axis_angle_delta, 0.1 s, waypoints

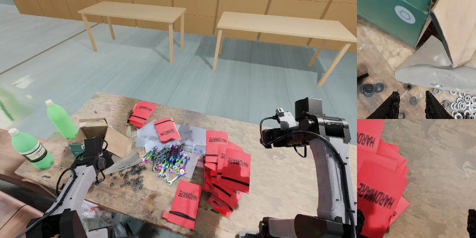R 274 -347 323, 50 2 -87, 1 -100 -1, 94. L 319 382 135, 53 21 -82, 50 -86 10, 26. Camera -123 46 867, 70 -3 -71, -5 -100 0

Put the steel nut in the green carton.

right position: 0.0 0.0 0.0; rotation: 0.32 -0.36 0.88 0.1
left position: 1.1 0.1 -4.2; rotation: 0.52 -0.50 -0.69 10.5; gripper: 2.7
